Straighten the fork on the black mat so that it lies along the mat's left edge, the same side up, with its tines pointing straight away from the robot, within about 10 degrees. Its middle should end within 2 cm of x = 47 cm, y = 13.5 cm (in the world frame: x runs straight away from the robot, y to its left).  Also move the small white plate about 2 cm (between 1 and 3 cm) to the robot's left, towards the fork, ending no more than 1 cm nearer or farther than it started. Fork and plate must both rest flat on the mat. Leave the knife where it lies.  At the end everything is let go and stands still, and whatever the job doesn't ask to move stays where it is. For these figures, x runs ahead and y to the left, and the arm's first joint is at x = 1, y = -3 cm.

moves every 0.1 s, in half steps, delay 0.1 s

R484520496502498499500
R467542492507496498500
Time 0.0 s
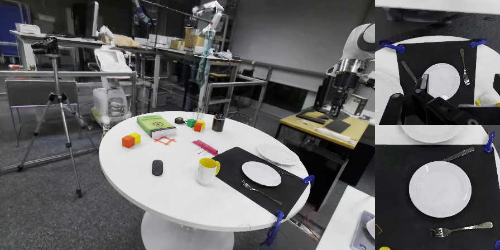C522 R653550431488597477429475434087e712467340

R449562488509494496500
R439576487509494496500
R437578487509496496500
R437580489507498498485
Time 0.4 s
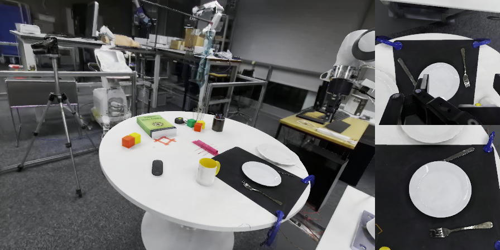C522 R646559429491598480432480430087e711466341

R435580488507498498485
R437576489507498498489
R435578488507498498487
R434578490507500498488
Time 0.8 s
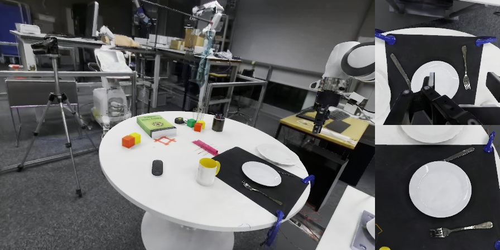C522 R638570427493598484434483427068e708464346

R436578491506500499491
R436580491507498498488
R437582489507498498488
R437580489507498498491
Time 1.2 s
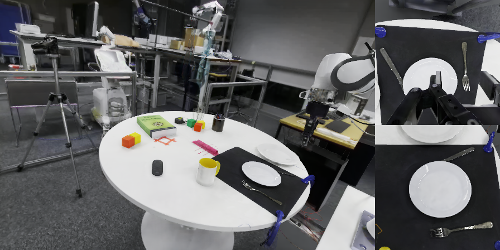C522 R628583424495599488436487425047e700462352

R437584489507498498488
R436584491507498498488
R438584491507500498489
R438586491507500498500
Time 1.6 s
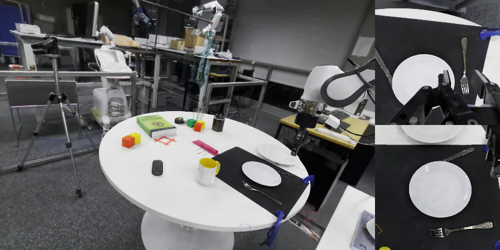C522 R620594422497600491437491423035e691461360

R438588491507498498500
R440586492506498499500
R438588491506498499500
R438588493506500499500
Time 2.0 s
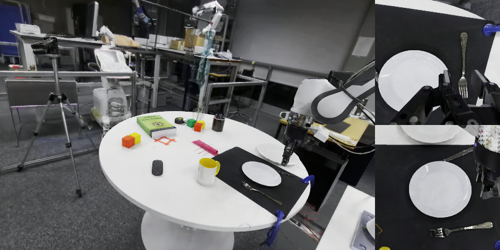C522 R614606420498600495439495421035e680462367

R439584496505500497500
R451564500
R455558506504500499500
R461550509504498499500
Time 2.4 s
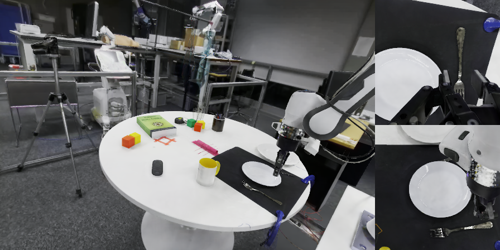C522 R608615418499600496440496420035e670464373

R465544508
R468540507504498499500
R470534507
R474528506
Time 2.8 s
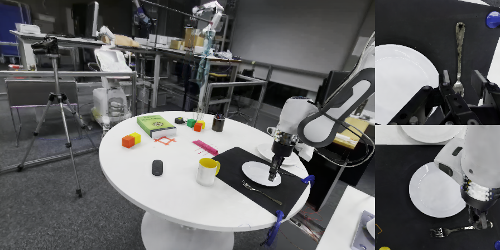C522 R605620418500600497441498420035e664466377

R476526507504500499500
R476524507
R476522507
R478520507504500499500
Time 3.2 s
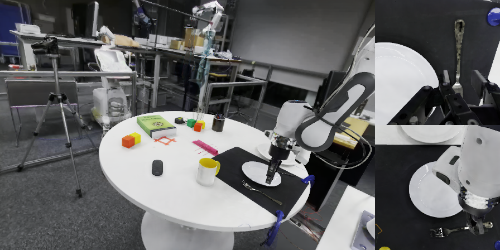C522 R604623417500600498441498419035e661468378

R482516508
R485512511
R487508511
R489504512
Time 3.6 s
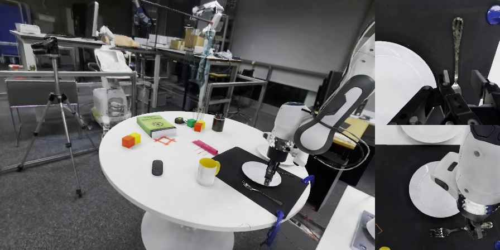C522 R603625417501600498441499419035e659469379

R491504512
R491504512
R491504510
R494504507
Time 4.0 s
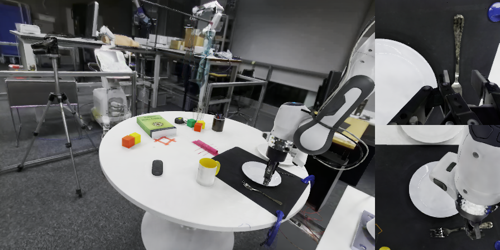C522 R602625418501600499441500419035e659469380

R497502503
hold
hold
hold
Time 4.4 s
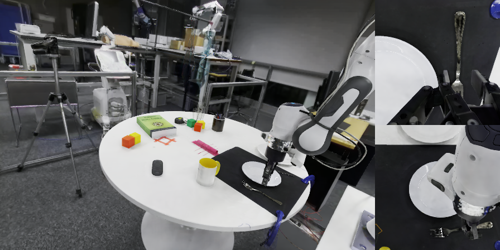C522 R602625418501600500441500419035e657470381

hold
R499524498
R497550497
R495566497
R495572497
R492562498
